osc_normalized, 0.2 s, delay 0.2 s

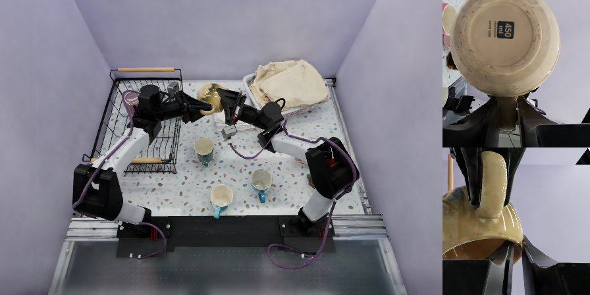R 377 20 331, 28 93 24, -20 -19 96, 11. L 336 56 302, 41 -90 -16, 24 -6 97, 17. Camera -183 2 957, 49 1 -87, -1 -100 -1

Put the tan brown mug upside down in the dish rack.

[0.006, -0.002, -0.008, -0.004, 0.008, -0.001, -0.44, -0.005, 0.000, 0.003, -0.002, -0.006, -0.002, 0.99]
